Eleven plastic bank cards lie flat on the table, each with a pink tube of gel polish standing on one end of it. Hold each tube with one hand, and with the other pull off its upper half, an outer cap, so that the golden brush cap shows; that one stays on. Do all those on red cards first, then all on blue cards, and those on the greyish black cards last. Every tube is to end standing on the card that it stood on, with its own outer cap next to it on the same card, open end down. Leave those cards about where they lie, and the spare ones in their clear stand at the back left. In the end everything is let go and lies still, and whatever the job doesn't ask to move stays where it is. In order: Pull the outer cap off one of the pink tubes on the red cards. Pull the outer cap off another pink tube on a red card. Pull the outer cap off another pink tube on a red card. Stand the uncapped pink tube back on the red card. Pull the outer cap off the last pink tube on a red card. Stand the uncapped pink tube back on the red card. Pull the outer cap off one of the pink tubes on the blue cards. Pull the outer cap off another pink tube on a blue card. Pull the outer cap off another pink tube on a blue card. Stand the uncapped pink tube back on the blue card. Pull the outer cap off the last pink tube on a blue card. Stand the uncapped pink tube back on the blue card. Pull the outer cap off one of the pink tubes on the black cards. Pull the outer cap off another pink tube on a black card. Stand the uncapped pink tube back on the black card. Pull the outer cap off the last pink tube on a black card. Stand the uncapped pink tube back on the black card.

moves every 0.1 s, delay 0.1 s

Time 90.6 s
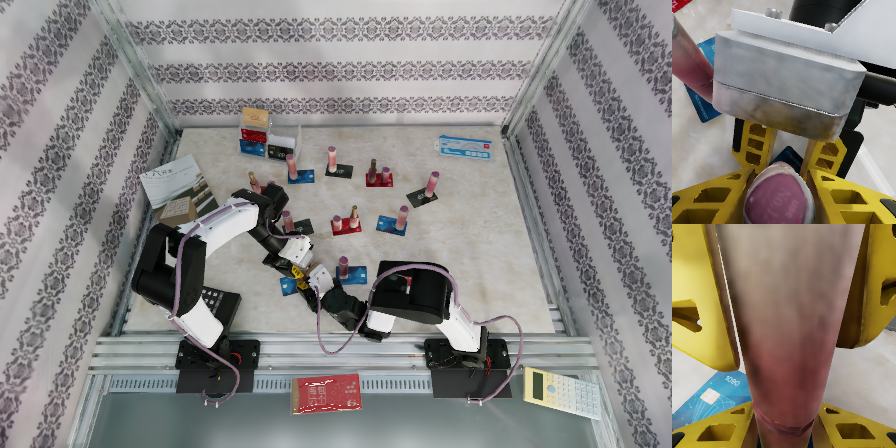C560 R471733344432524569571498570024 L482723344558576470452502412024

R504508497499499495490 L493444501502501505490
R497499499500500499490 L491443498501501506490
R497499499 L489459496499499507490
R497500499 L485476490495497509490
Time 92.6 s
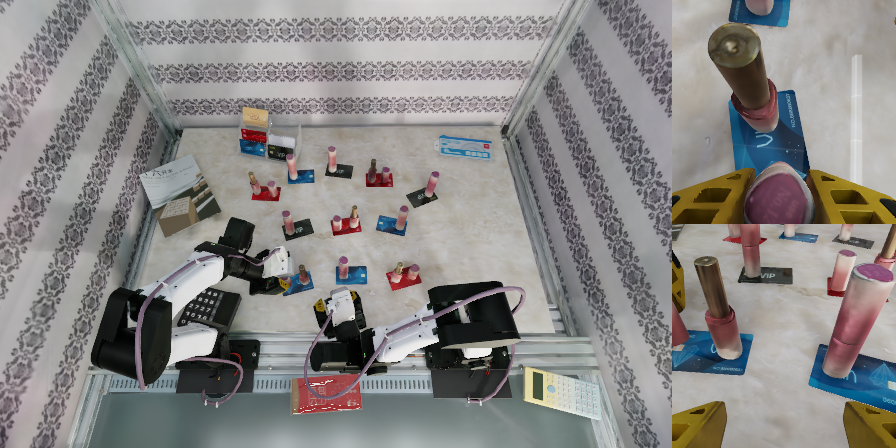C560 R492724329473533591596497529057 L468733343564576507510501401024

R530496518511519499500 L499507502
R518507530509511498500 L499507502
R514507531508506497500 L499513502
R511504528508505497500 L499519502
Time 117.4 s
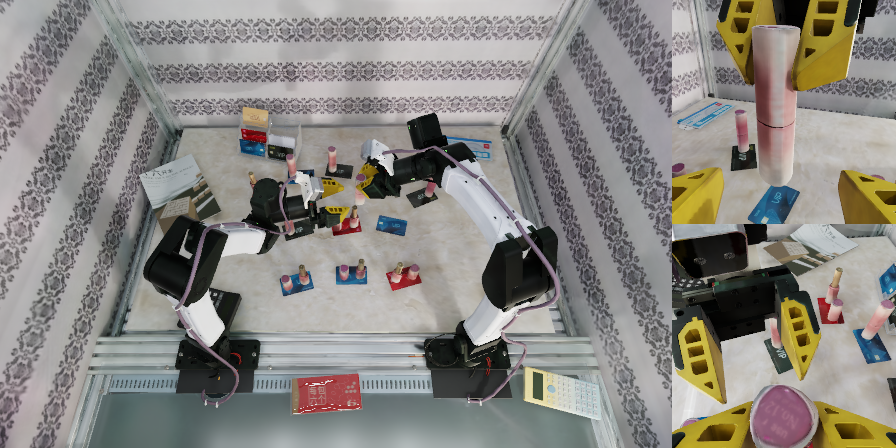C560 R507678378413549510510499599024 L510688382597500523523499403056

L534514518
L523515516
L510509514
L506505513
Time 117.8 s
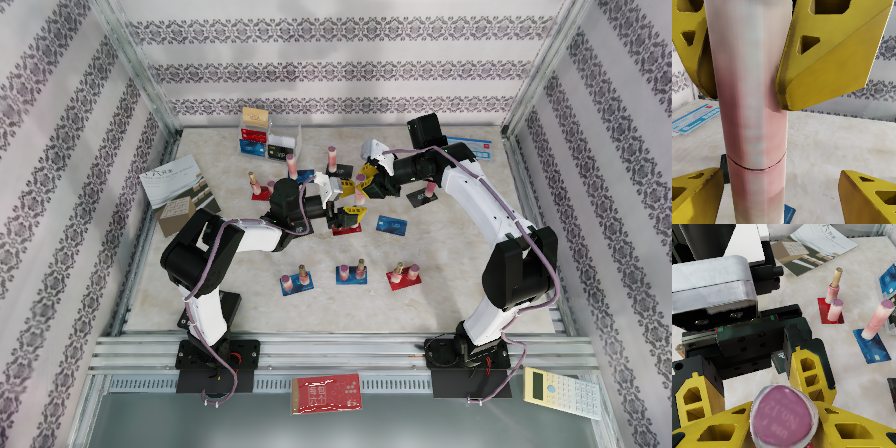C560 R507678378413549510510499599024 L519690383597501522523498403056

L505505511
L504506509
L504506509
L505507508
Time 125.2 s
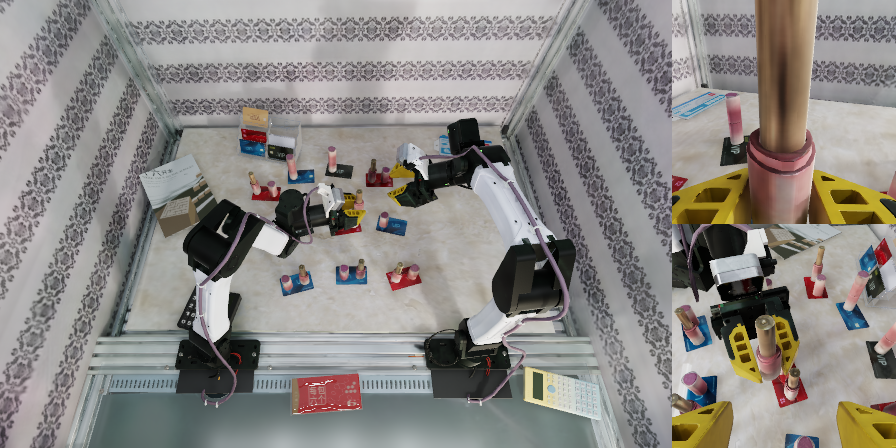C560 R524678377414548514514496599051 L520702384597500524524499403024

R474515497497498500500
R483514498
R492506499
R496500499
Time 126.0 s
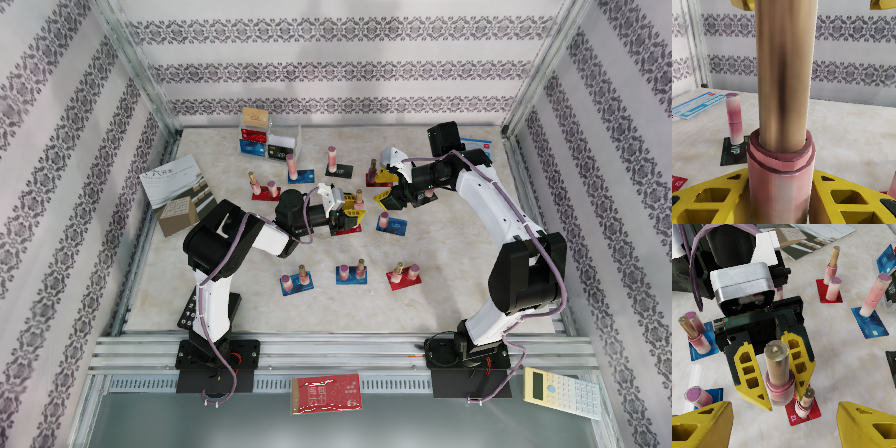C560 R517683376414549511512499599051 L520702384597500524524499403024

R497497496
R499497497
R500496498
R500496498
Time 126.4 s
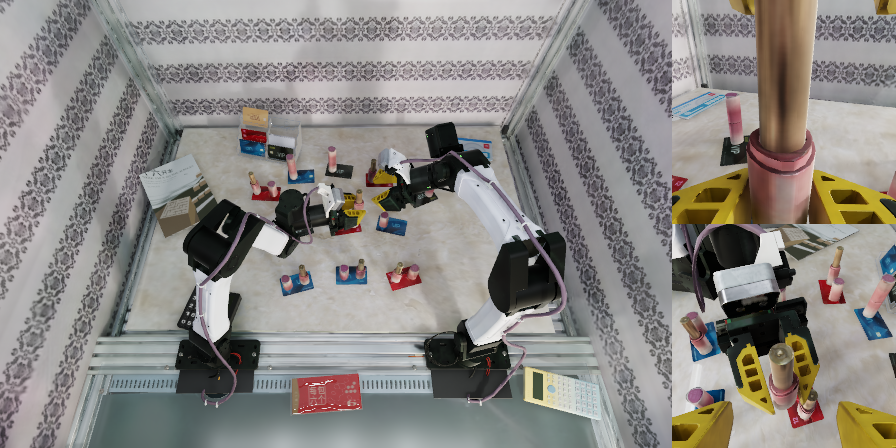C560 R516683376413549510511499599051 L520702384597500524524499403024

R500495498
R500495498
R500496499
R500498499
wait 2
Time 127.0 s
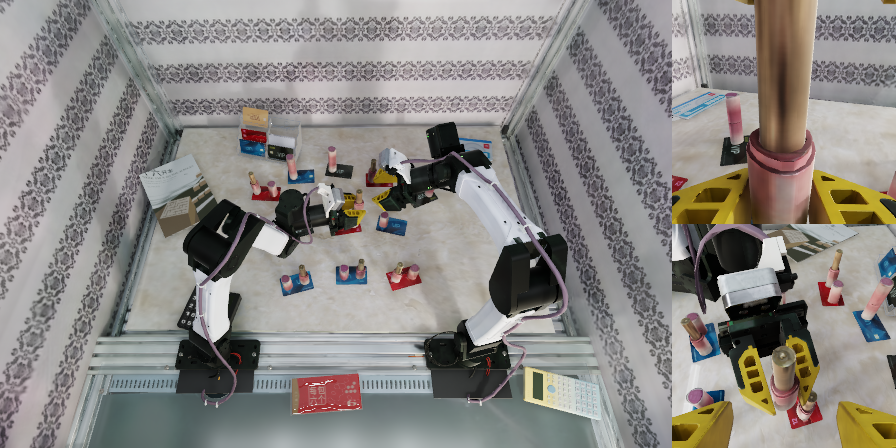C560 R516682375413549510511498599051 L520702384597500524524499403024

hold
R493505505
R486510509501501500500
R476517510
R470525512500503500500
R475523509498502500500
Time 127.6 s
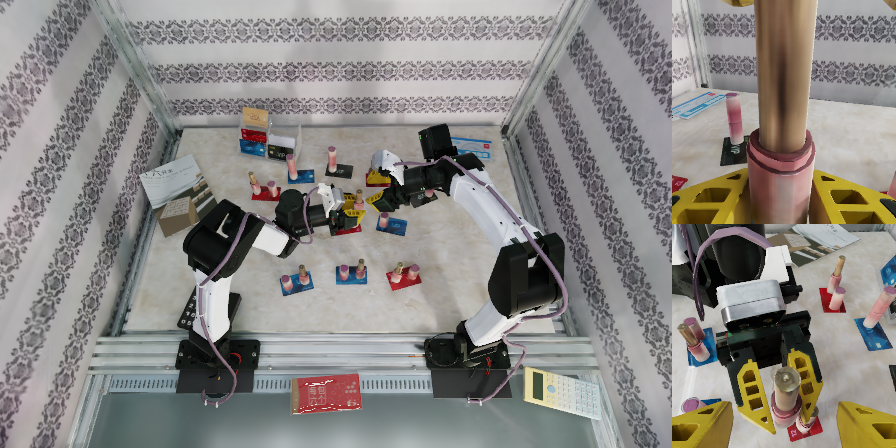C560 R511683375413548510509496599051 L520702384597500524524499403024

R483520506497501500500
R493515508497501499500
R497514508497502499500
R498514508497501498500
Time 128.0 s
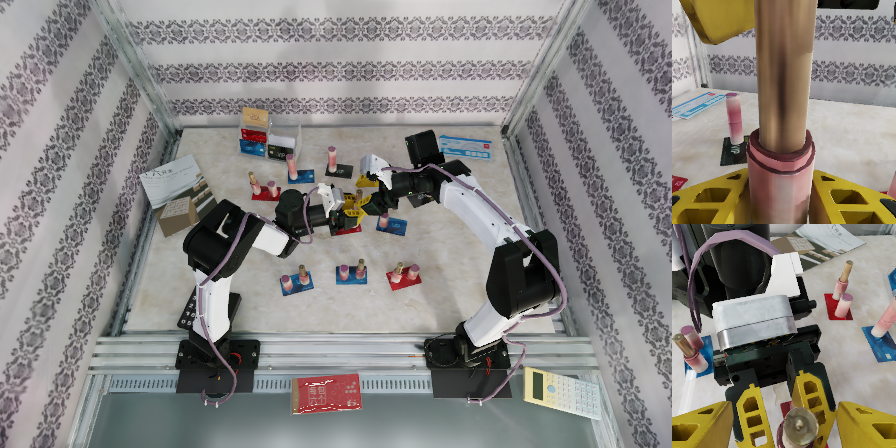C560 R506685375412547510509496600051 L520702384597500524524499403024

R499514507497501498500
R499515507497501498500
R499514506497501498500
R499511506498501498460
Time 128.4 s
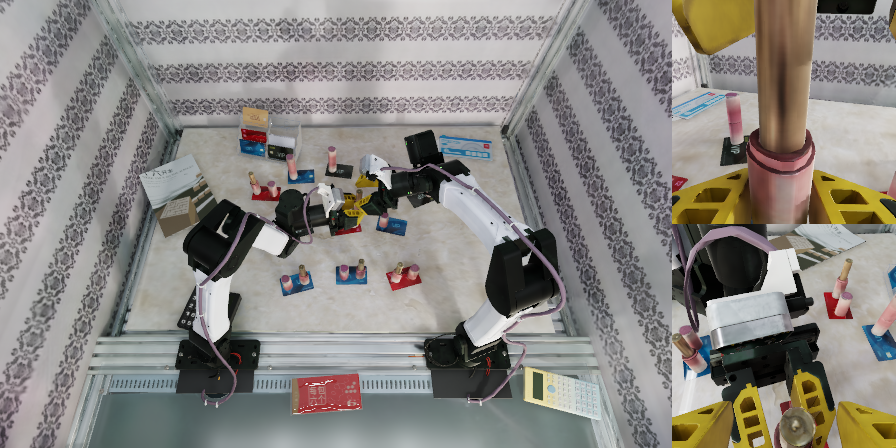C560 R506687375412547509509497600051 L520702384597500524524499403024

R500506504499501499460
R499501502500500500469
R499499501500500501487
R499499500500500501488
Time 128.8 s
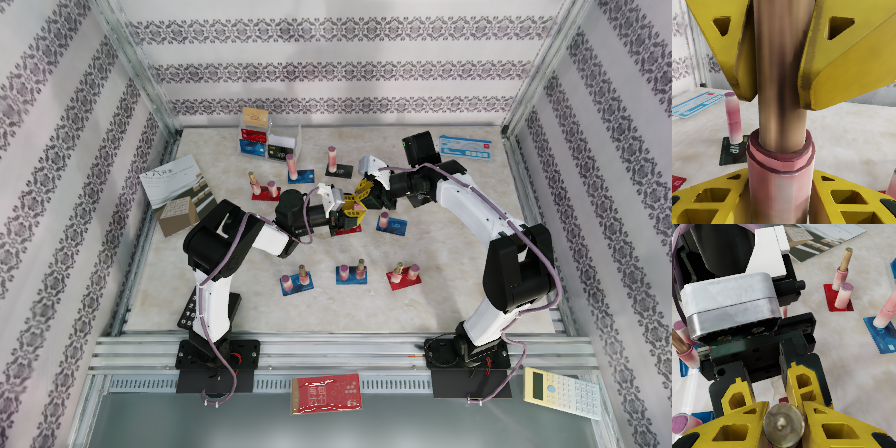C560 R506689376413549509510499599014 L520703384597500523523499403024

R499499501500500501488
R499499500500500501488
L500499500500500500535
L500499500500499500535
L500499500500500500528
hold
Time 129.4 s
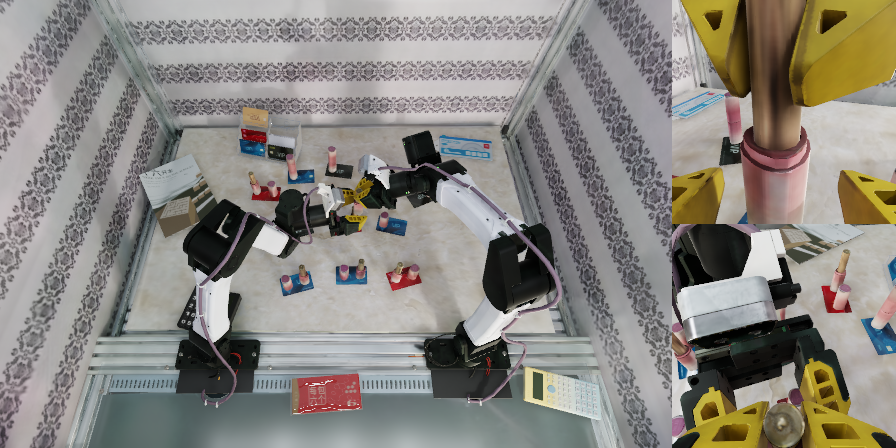C560 R506689377413548510511499599014 L520703384597500523523499403057

R501501498 L491494497501501499500
R501501498 L483489493503502499500
R510495492500498501490 L465495491501500502500
R520489487501496503490 L451495492501498504500
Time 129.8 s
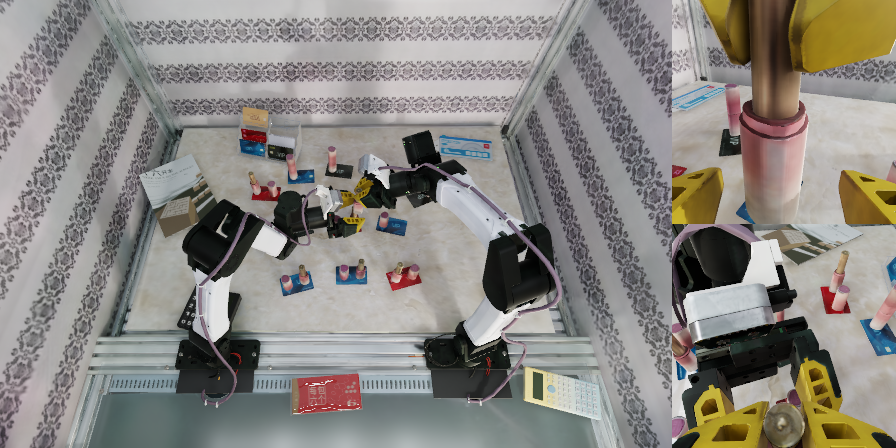C560 R506689377413548510511498599014 L517706384597503524525497403057

R537494491502500503490 L439497507498483512500
R552497496504504503490 L435503521494469521500
R564506509507511503490 L439498531492461523500
R567513519510515503490 L439496539491455524500
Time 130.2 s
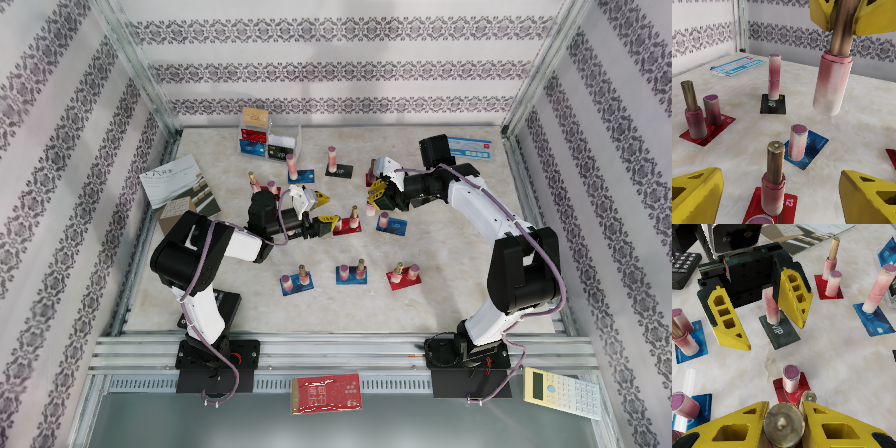C560 R517692378413547514516499599014 L497706388589515543544496410057

R559528522509514502490 L442502536486454522500
R550536523508512501490 L443504535483454520500
R528538516508506501490 L445502533482454518500
R513543510507501501490 L446500530482454515500
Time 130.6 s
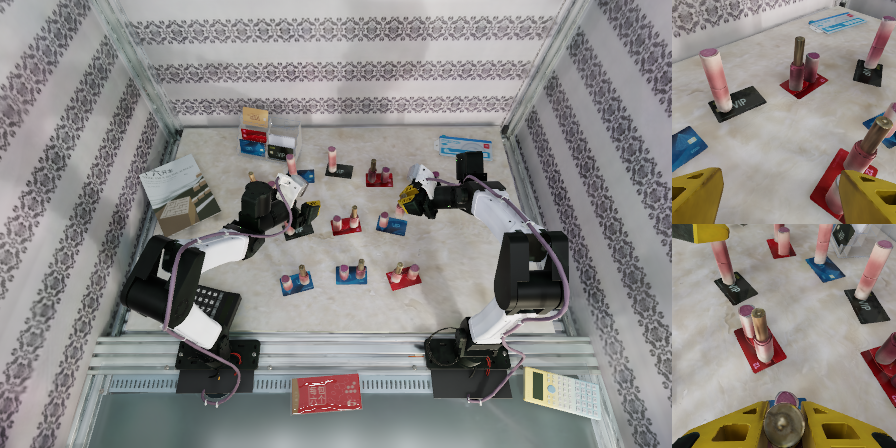C560 R536704384417547530534499594014 L478709399558539571577500437057

R504535502504499501490 L447502530481455512500
R502523499502498501490 L450504530480456510500
R499508501503498500490 L457508539482460506500
R497502502503498499490 L462514543484465503500
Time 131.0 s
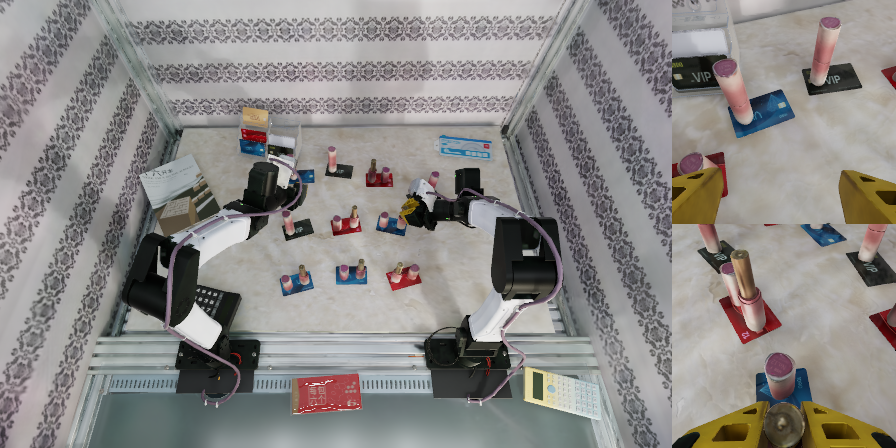C560 R538718384418548530535501593014 L462710410521557579596503473057

R498500501 L480514546492478499500
L495508549500490497500
L502507535502496497500
L504506522502499498500
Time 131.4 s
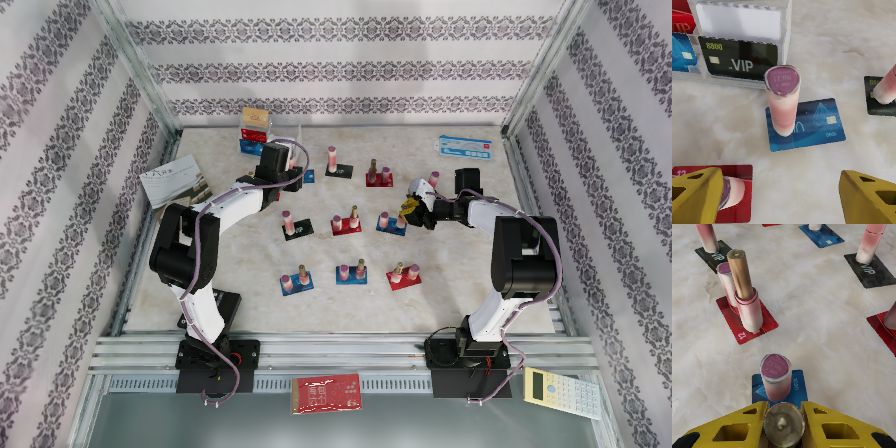C560 R538718384418548531535500594014 L456718422504567574600504492057

R500507500 L503497513503499498500
R500513500 L503489512505499497500
R500512499 L503485512505499497500
R500507499 L503485512506499497500
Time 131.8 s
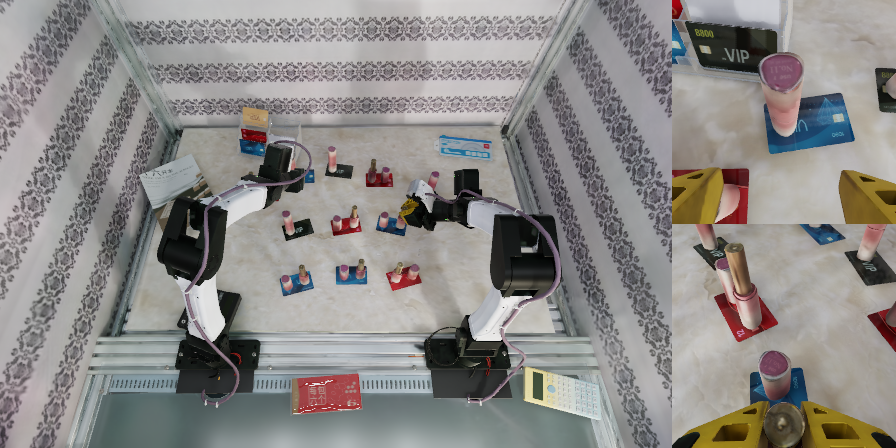C560 R538720384418548531535500594014 L456722423503569573600504492057

L503485512506499497500
L503485512505499497500
L503487511505499497500
L502491508503499498500
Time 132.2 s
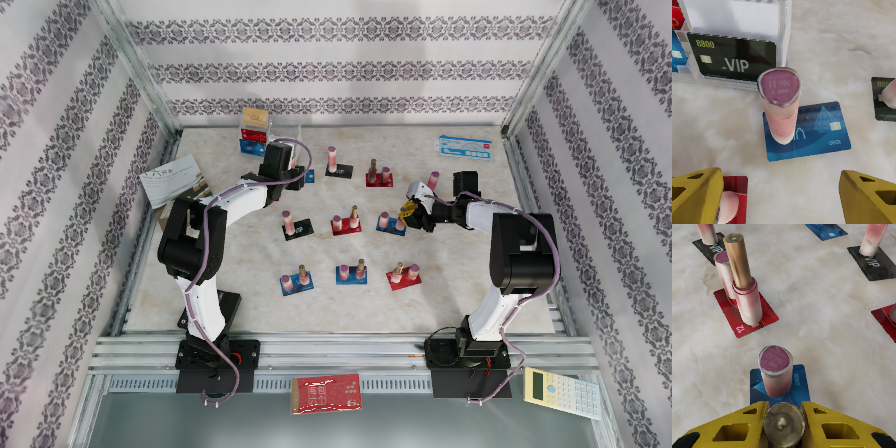C560 R538721384418548531535500594014 L457720425504567574600503492057

L500497503
hold
L499502499
hold
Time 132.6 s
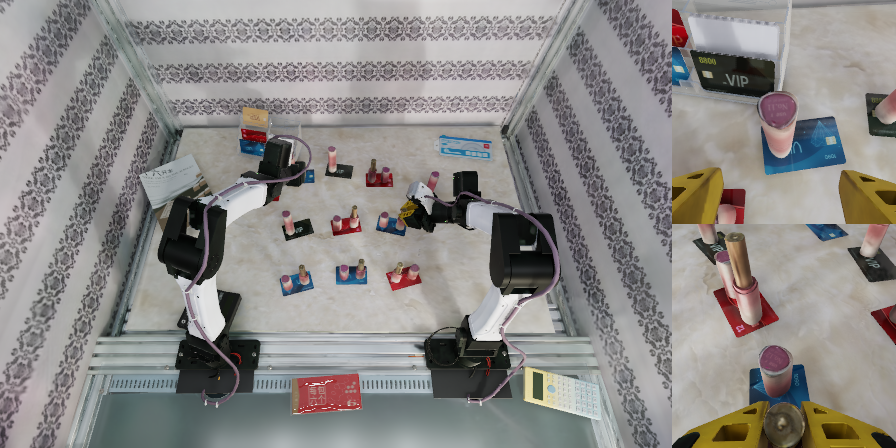C560 R538721384418548531534499594014 L457718427504565576600502493057

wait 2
R500499500500501500540 L501504508500501500500
R500500500500501500540 L502507516501502500500
R500499500500501500534 L503514526
R501498501500501500507 L503518531501502500500
R504486500 L504514525501502500500
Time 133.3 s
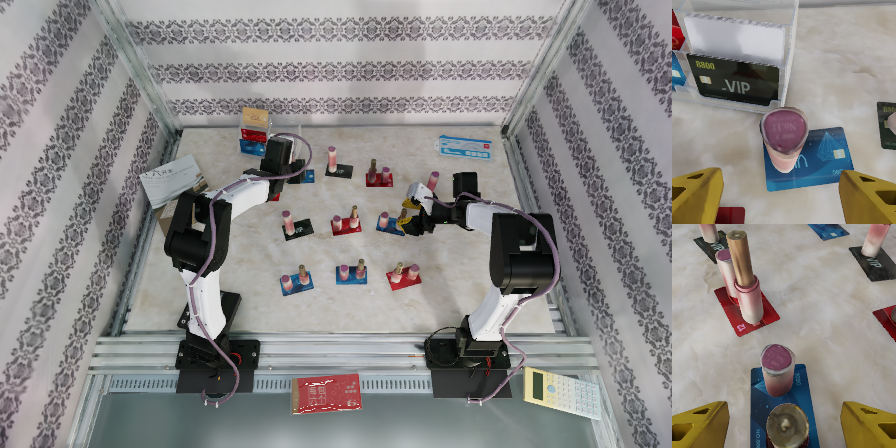C560 R537722384418548531534499594056 L457722432503565576600502495057

R507474498500500501500 L505509517500502500500
R509456495500500503500 L506501507
R509440494500499505500 L506496504501503500500
R492431494505497513500 L505497501501503500500
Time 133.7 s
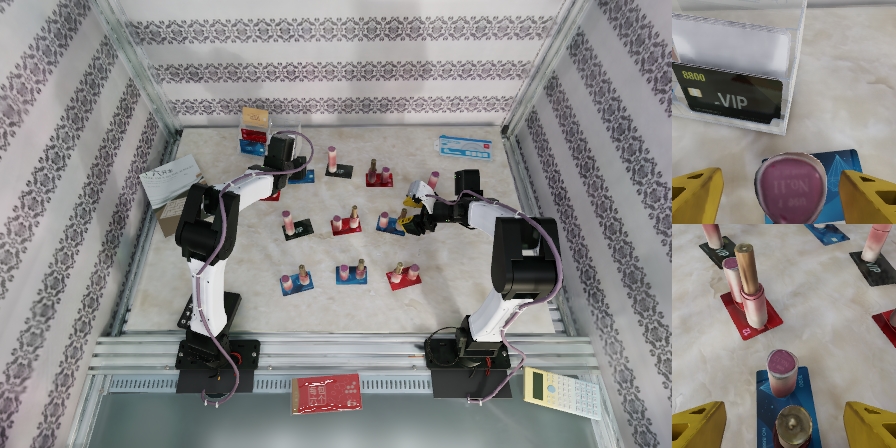C560 R538716383418548531534499594058 L457726438502565576600502496057

R473431492507494521500 L505499499
R455435485507488528500 L505499499
R444436483509484532500 L504499499
R441444482507482531500 L504499499500503500460
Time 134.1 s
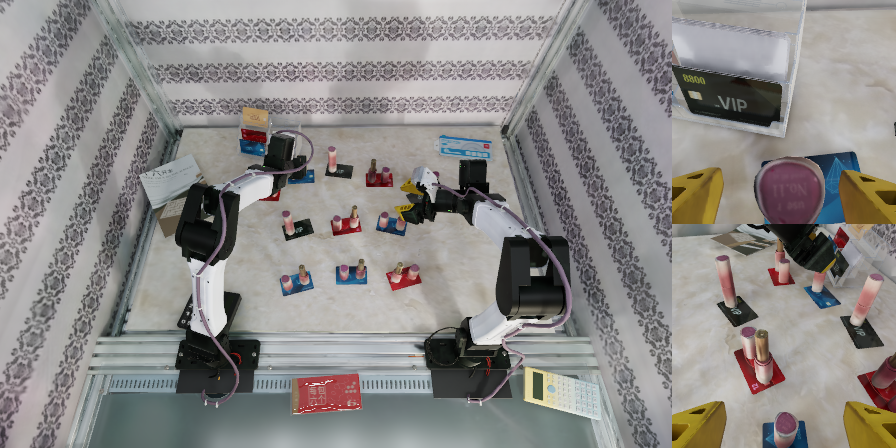C560 R531699382410532530530496595058 L457726438502565576600502496057

R443448484506482529500 L504500499500503501460
R445454491505486525500 L503500499500502501461
R447466497503490522500 L501500499500501501476
R451483503501495514500 L500500500500500500477
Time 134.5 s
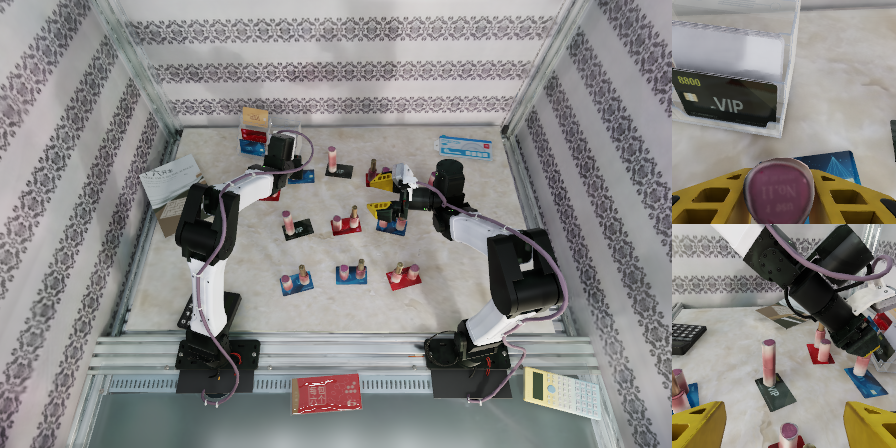C560 R511687377401506515515497599058 L457725438503565576600502494024

R456493510502500508500 L500500500500500500477
R470497511501502504500 L499491495498500501490
R480498511501503502500 L498481491497500501490
R491497511501504501500 L500465486496503501490
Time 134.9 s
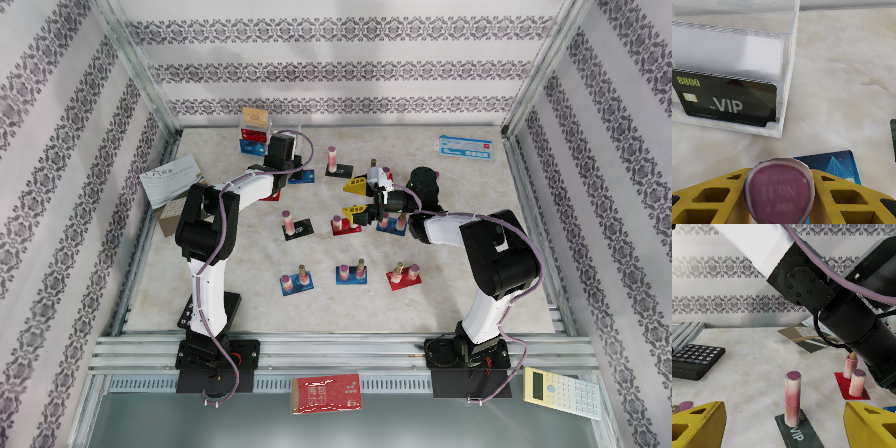C560 R497688374400499506506500600058 L458725438503565576600502494024

R496496512501504501500 L502449482495505501490
R498496513501504501500 L516439464496515501490
R498496512501504501500 L529433450498525500490
R498496512501504501500 L536437436499532499490
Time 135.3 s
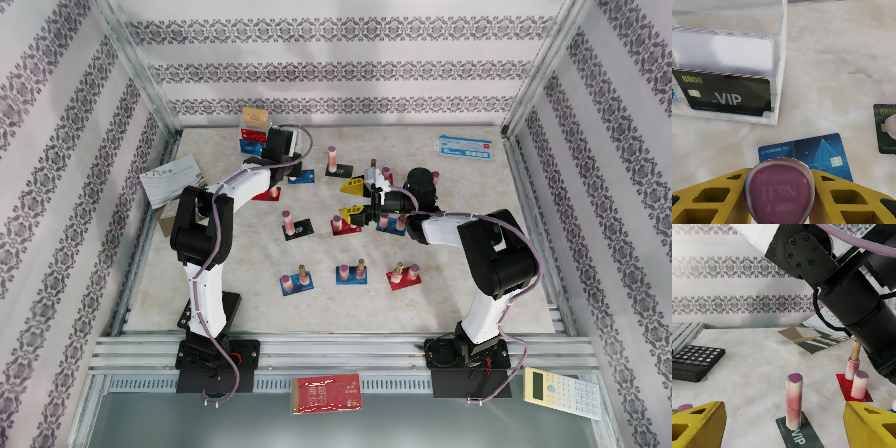C560 R496688374400499507507500600058 L459718434508569572599503486024

R498496512501504501500 L539449427497535499490
R498496510501503501500 L536465423495536500490
R499497507 L532474422494536501490
R500498504 L531477421495535501490
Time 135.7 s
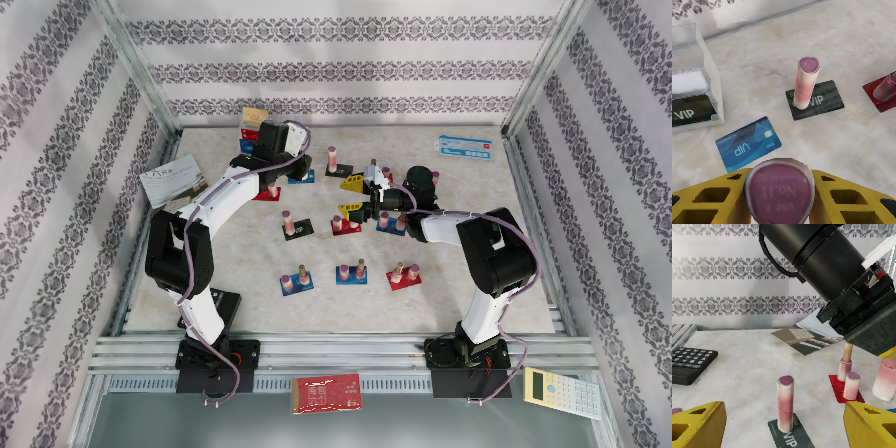C560 R496688376400499509509499600058 L473699417532567567589502455024

L531475420495535501490
L529470424498533499490
L527466429499531498490
L521472444500525498490
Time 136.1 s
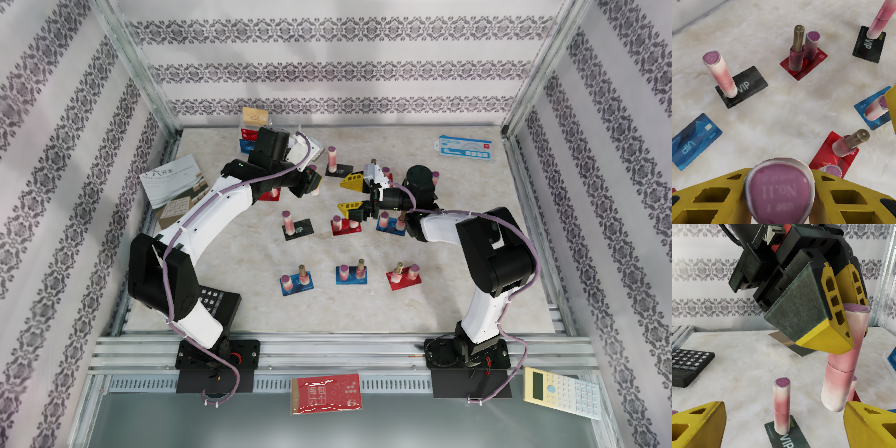C560 R496687377401498510510499599058 L484691398552567552570501429024

L516478457500520499490
L510482474500513499490
L506480484502507498490
L503481488502504497490
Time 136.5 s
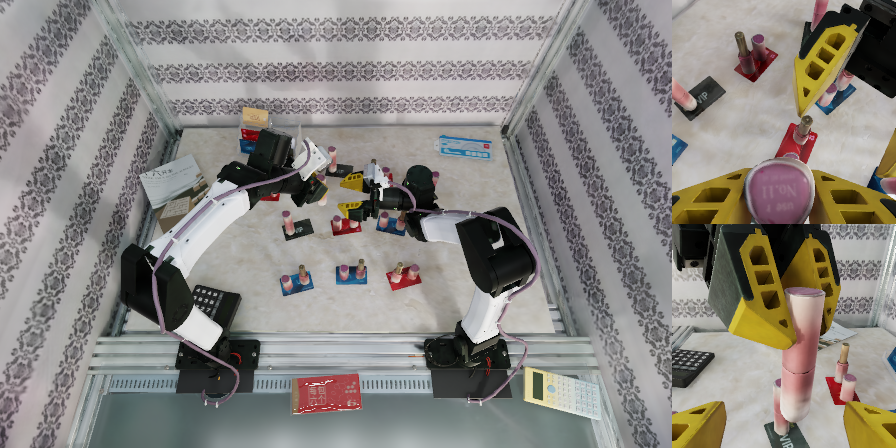C560 R496687377401498510510499599058 L490687389561567543557501418024

L502484489501503498490
L502485489501503498490
L502485489501503498490
L502485489501503498490
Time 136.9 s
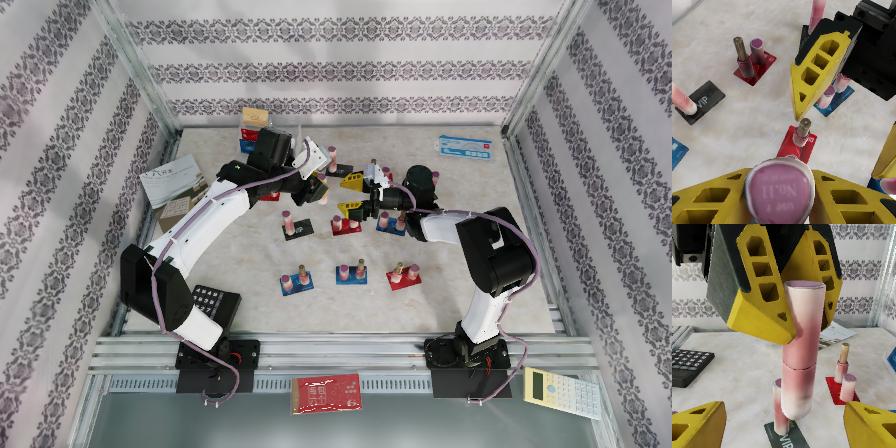C560 R496687377401498510510499599058 L491686389561567543556502417024

L501485489501502498490
L501486490
L500488492
L500492495
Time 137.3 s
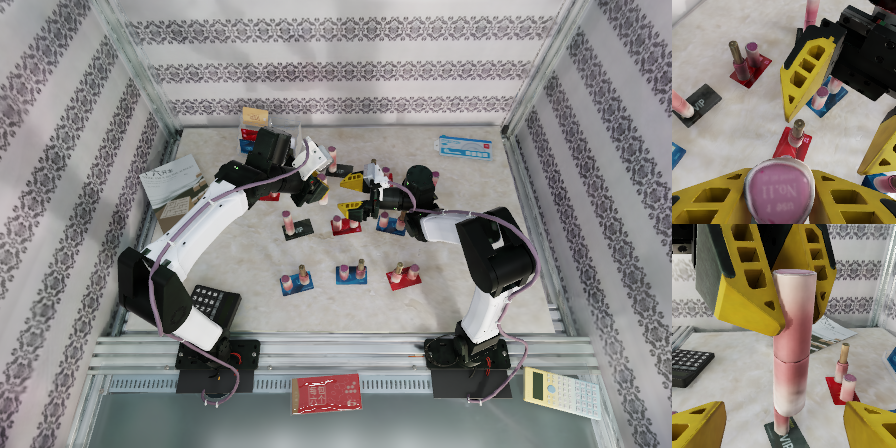C560 R496687377401498510510499599058 L491684387563566542554502416024

L500498499
L500503500
L500503501
L500503501
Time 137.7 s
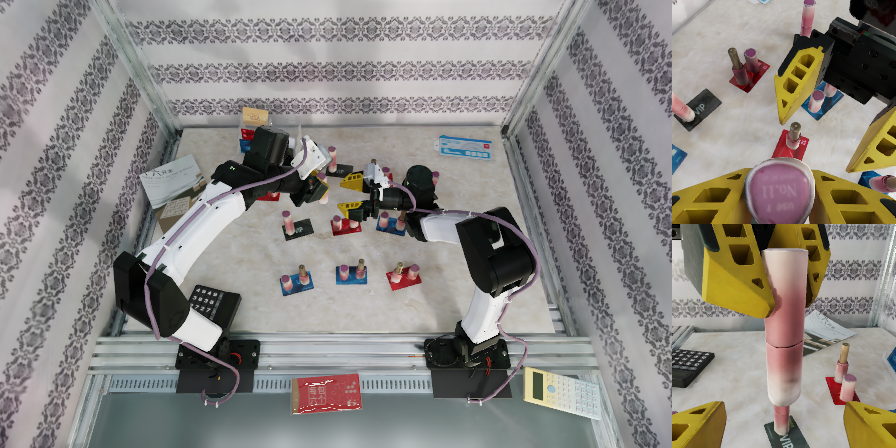C560 R496687377401498510510499599058 L491682386563565542554502416024

L500503501
L500503501
L500503501
L500503501
L500503501
L500503501
R491501501 L500503501
R482503502 L500503501
R469506503 L500503501
R460509503 L500502501
R467507504 L500502501
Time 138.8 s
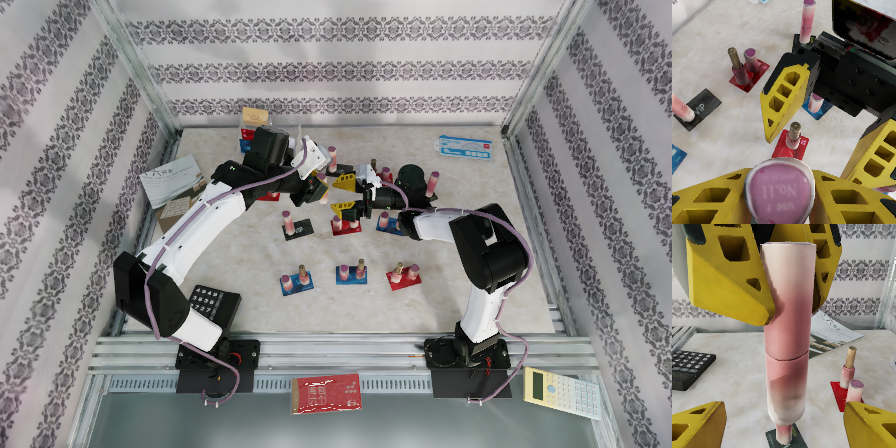C560 R489688377400498507507499600058 L491682386563565542554502416024

R478505504500504500500 L500502501
R491501505500504500500 L500502501
R496499506501504501500 L500502501
R498499505501503500500 L500502501
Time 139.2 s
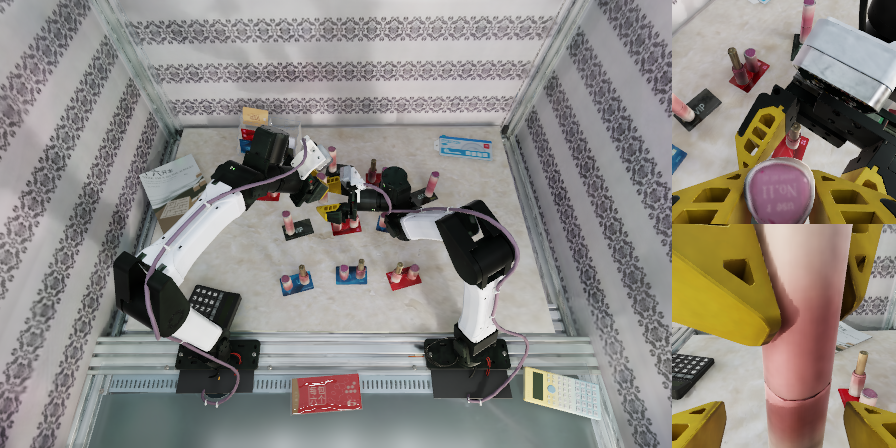C560 R483690377400498507507499600058 L491682386563565542554502416024

R498500503 L500502501
R498500502 L500502501
R498500502 L500502501
R498500501500502500460 L500502501
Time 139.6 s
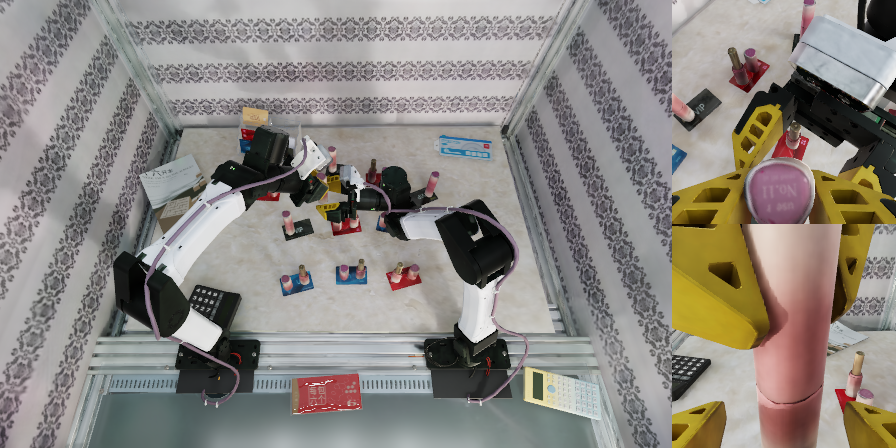C560 R482690378400498508508499600058 L491682386563565542554502416024

R499500501500501500460 L500502501
R499500500500501500461 L500502501
R500500500500500500477 L500502500
R500500500500500500478
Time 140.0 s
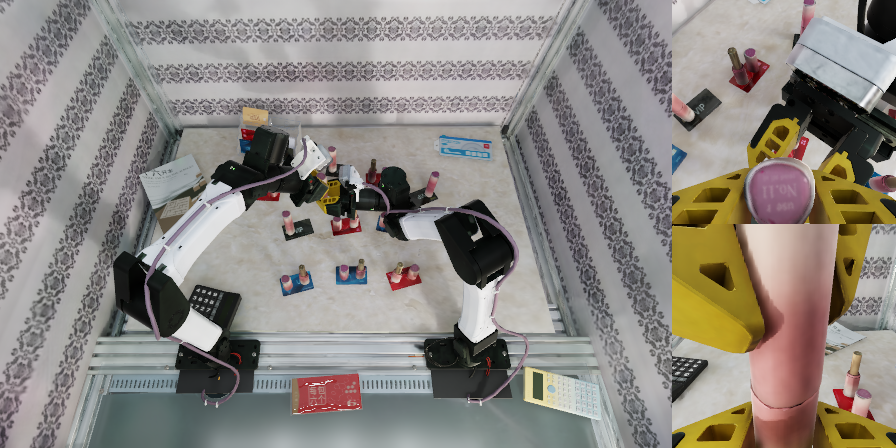C560 R482690378400498509509499600024 L491682386563565542554502416024

R500500500500500500478 L500502500
R500508499497500499490 L501494502502500498490
R501515498494500497490 L503485504505501496490
R502522497492500495490 L504478504507501495490
R502529496490500494490 L505472505509501494490
R502532496489500494490 L506464505511502492490
R502535497489500493490 L506456506513502491490
R502535496489500493490 L506453504511502492490
R502535496489500493490 L506450502510502492490
R502532495489500494490 L507449503509503493490
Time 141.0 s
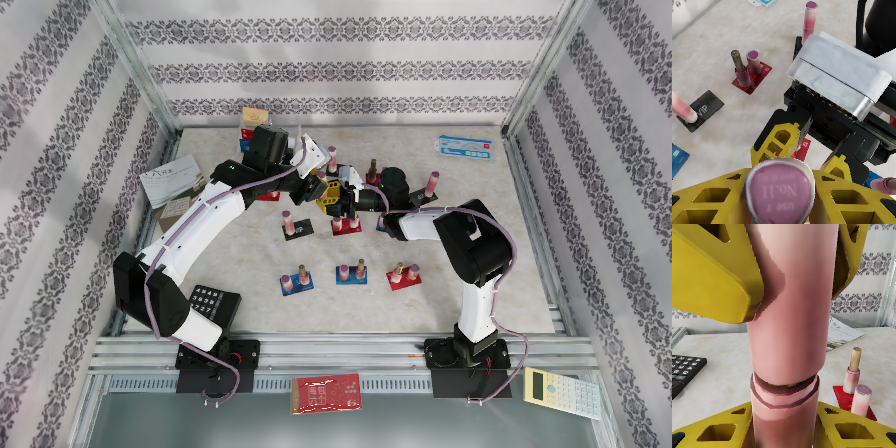C560 R482692379401499510510501599024 L491679387564563544554503416024

R503526494491499495490 L507460502504503495490
R502523492492498495490 L497468494502503496490
R503520492493498496490 L485480486
R503510493502498500490 L468496491497493501490
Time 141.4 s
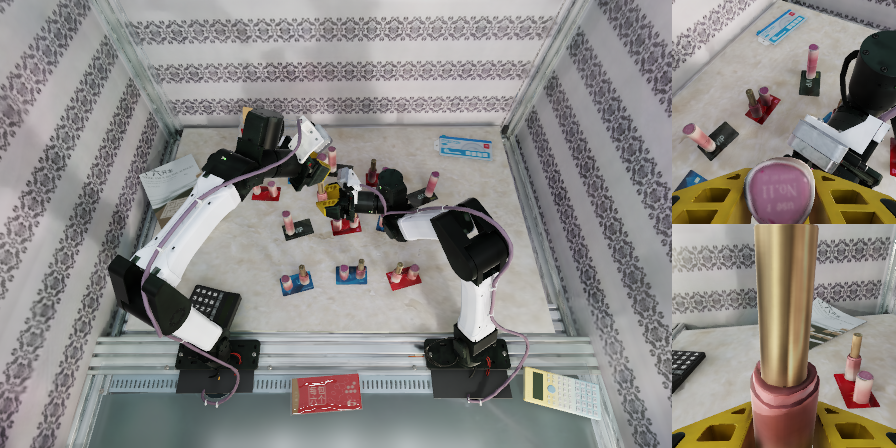C560 R482695379401502511511504599024 L493667390567557547554507416024

R503502493511498504490 L456497499499485501490
R502506494509498504490 L457511523500476501490
R502508494506498504490 L462524547501468500490
R502506494504498503490 L470537562501465500490
